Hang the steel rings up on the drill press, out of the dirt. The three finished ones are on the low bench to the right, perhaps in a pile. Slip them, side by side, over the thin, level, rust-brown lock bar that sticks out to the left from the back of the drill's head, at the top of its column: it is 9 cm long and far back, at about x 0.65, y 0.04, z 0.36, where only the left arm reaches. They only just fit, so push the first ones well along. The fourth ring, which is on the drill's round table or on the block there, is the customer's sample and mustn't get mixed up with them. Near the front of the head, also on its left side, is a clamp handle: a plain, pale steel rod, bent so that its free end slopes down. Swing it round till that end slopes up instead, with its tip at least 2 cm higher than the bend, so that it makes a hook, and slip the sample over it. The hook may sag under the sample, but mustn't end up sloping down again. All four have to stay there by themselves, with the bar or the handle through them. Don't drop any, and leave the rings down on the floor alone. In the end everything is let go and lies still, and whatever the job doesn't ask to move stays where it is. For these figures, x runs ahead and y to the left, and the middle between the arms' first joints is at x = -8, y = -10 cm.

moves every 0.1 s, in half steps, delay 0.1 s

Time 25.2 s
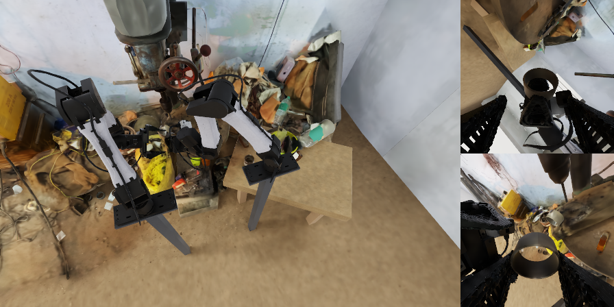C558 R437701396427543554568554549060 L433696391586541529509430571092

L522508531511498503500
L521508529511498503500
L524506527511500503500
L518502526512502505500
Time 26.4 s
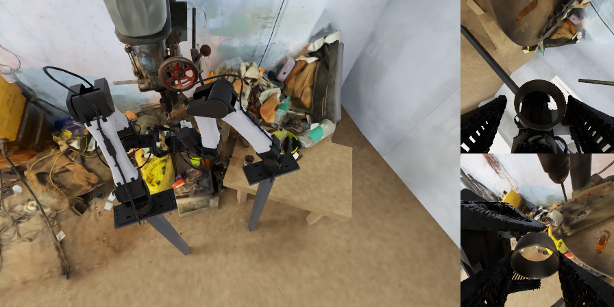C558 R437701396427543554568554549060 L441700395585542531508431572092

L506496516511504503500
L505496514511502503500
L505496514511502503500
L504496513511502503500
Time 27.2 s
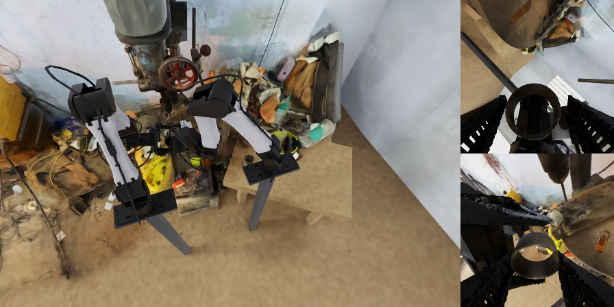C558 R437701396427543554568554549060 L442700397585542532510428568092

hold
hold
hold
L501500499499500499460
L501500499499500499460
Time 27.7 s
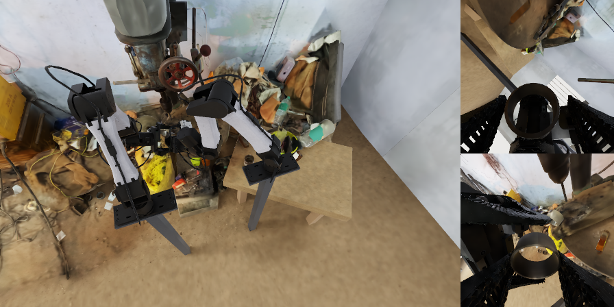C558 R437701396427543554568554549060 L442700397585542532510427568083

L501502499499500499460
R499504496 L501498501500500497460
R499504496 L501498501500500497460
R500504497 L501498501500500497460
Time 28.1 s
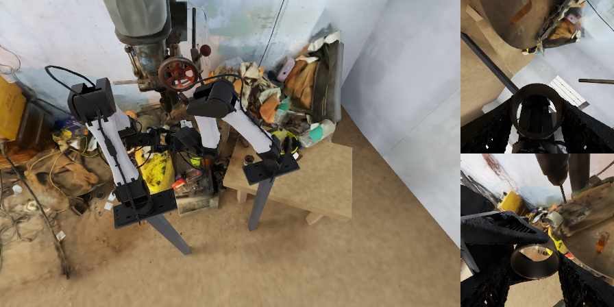C558 R437701397428542555569554549060 L442700397585543532511428568060

R500504497500498497523
R500504497500498497523
R500504497500498497521
hold
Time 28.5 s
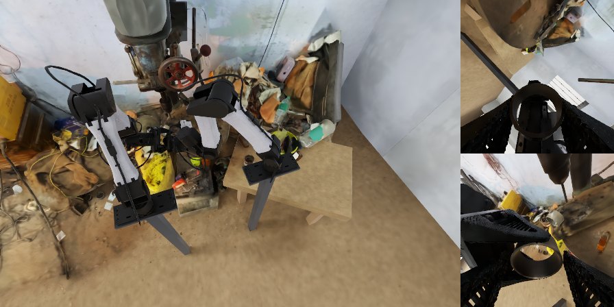C558 R437701396427543554568554549081 L442700397585542532510427568060

hold
hold
R504500499 L497504503
R507496496 L493506504
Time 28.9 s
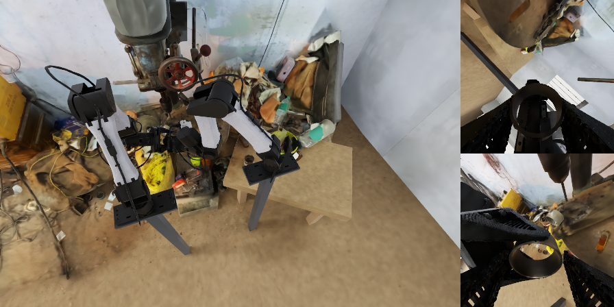C558 R437701396427543553568554549081 L442700397585541532510427568060

R516490488 L485510511
R525486483 L479514516
R535480473 L468520521
R544476471 L459524521497498500490
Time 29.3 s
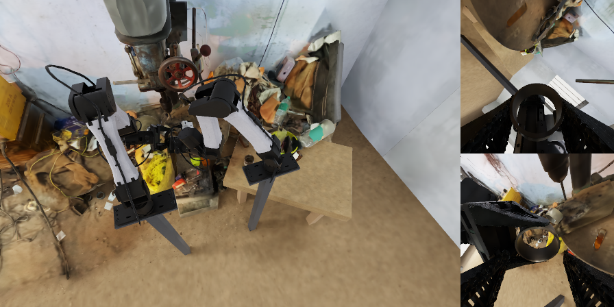C558 R440700393427544552568553550081 L441700400585541532511426567060

R558482480496508496500 L442512528503490500490
R567488494492512491500 L429500535510484502490
R559496506492514491500 L438494529510484502490
R567516512487514482500 L437488538513482502490
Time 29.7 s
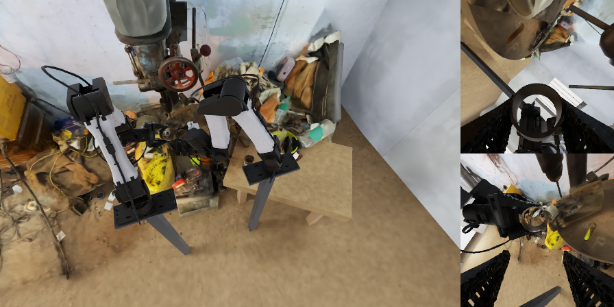C558 R447696389428547550569553550081 L433701405583541538508424565060

R577534517483516475500 L434482546518480502490
R584540518480516472500 L426476556522476504490
R587542516478514469506 L416470565525474507490
R589548512476512468506 L410464570528472507490
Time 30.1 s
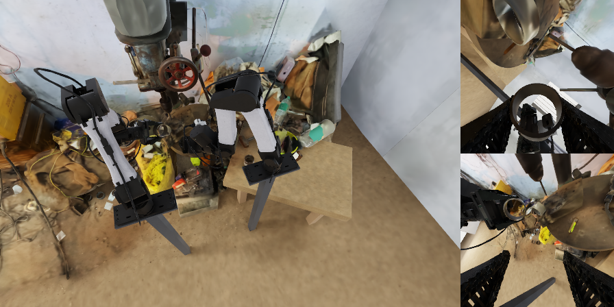C558 R457698391435557551576549543082 L425699410579539547502421562060

R587548507475510466500 L411460572528472507490
R592552506472510466500 L411456575529472509490
R593554505472510466500 L410452576531470510490
R591552502475510466500 L410452576532472512490
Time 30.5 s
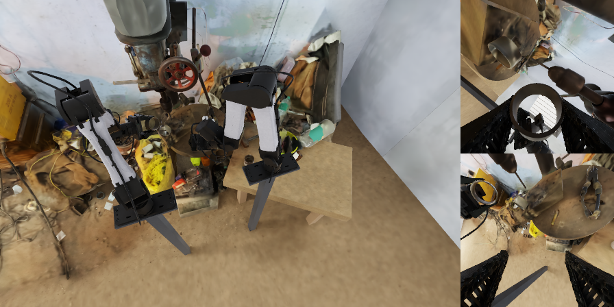C558 R468701393446569548584543533086 L416696418572535560496416555060

R589556500475508466505 L408448577533470513490
R589558500475504466505 L405448580533468513490
R586556503476504468500 L408454577530468513490
R585560504478502469500 L404458579529466514490
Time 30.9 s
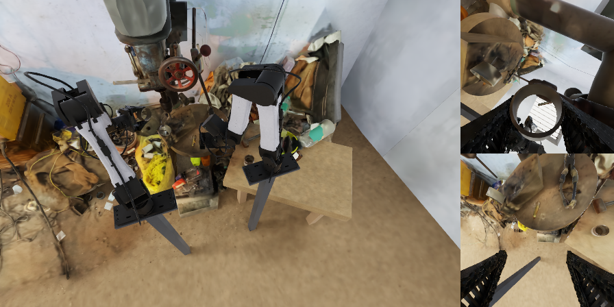C558 R480707396458580542591535523090 L407689427564528571491410543060

R581564503476500470500 L400458580529462517490
R578566503477498472500 L401460576529460517490
R576574501476496470500 L401454579530458519490
R569574505477496475500 L398450581530456519490
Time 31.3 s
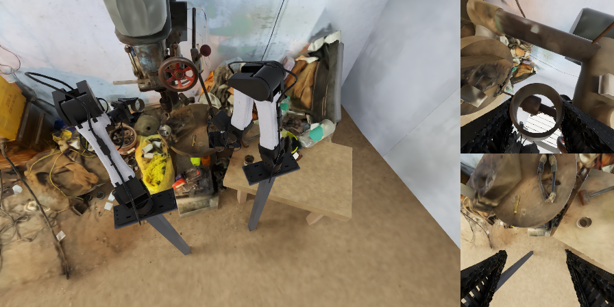C558 R491714399469588536595526517090 L399685436556522580489407534060

R560570510480496478500 L401448579530456519490
R551568518483494481500 L402442580530456519490
R545568526487494485500 L405440580530454519490
R541568528486494488500 L410442576530456519490
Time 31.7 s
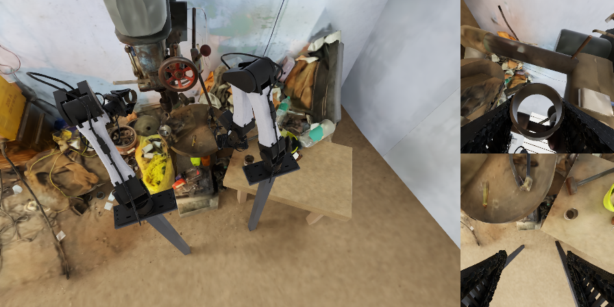C558 R502724401481594527598516513090 L390679446544516588488404524060

R538572530488494489500 L411440575532454517490
R534574534489492491500 L417438575533454519490
R534576534490492492500 L421436577533454519490
R537580532490492492500 L425434575532456517490
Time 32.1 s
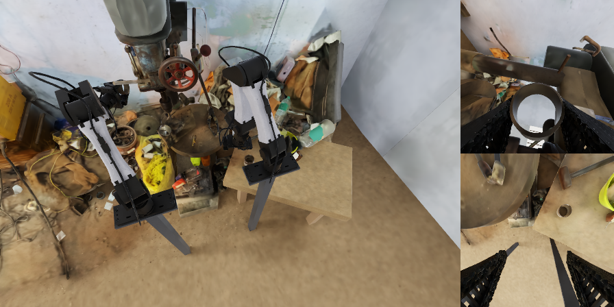C558 R509735406487597520599511512090 L382674456532510594490402514060

R538582530489492494500 L425432573532458517490
R537586529489492494500 L426432570533458516490
R526564517492492497500 L435444550528462513490
R528566510490492495500 L441448548526464511490
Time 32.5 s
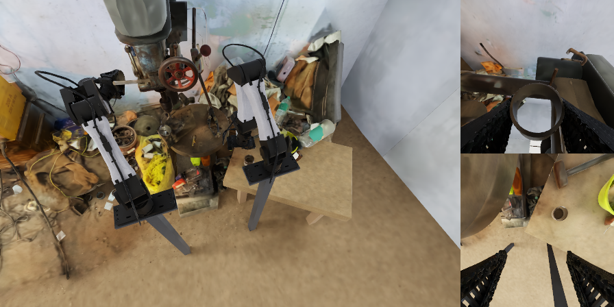C558 R514746413490598517599508512090 L377668466522504598494400505060

R532572509486494494500 L445448550525466513490
R540588515485494492500 L443442562528466513490
R537570502486496494500 L451452547522470510490
R540572488482496492500 L457462545518472508490
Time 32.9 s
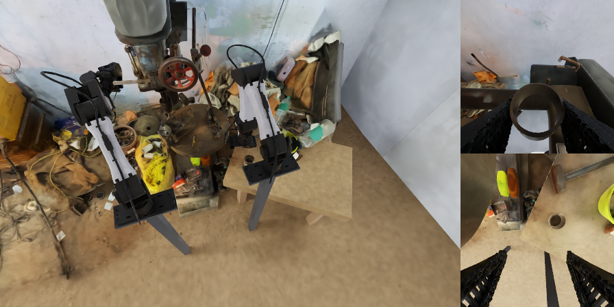C558 R517755421491598518599507513090 L374664474515497599497400498060

R542580481476496492500 L461472546515474505490
R547596490475496490500 L459474556515474505490
R542576481476496492500 L462478542511474503490
R541574474475496490500 L471482542510478502490
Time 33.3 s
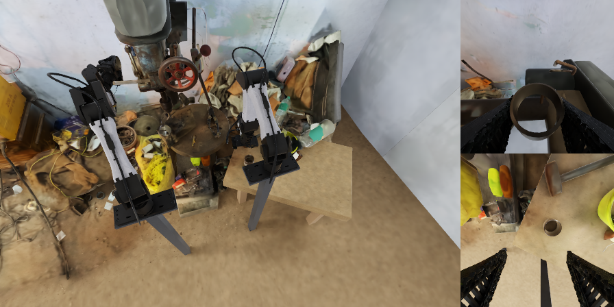C558 R522764427493599515599505514090 L373661481513493599499400493060

R541578468475496490500 L474482543510480502490
R544586474475496490500 L473480548511480503490
R543576467475498490500 L475486538510480502490
R539564460475498490500 L476488533507480502490
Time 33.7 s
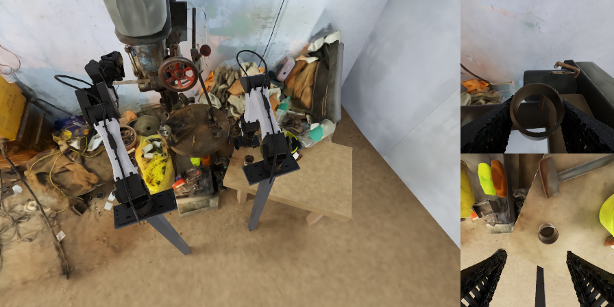C558 R525773432494599512599504515090 L374660487513493599500400493060

R533558456476498492500 L472488528507482502490
R532556455476498492500 L469484525510480502490
R534554454476500492500 L468484521510480502490
R531548451478500490500 L469486517510480502490
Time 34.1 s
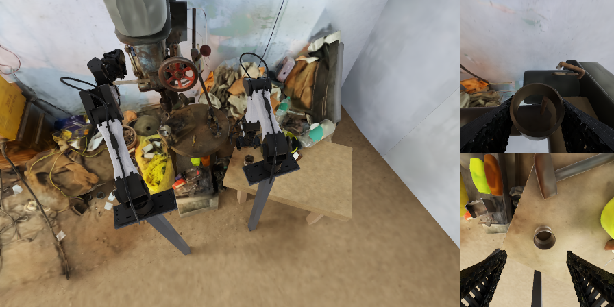C558 R528778434495599510599503516091 L375660491513494599499400494060

R530546449479500492500 L472486517510482502490
R528544448479500492500 L472482517511482503490
R530546449479500492500 L471480516511480503490
R529544452479500492500 L471480516511480503490
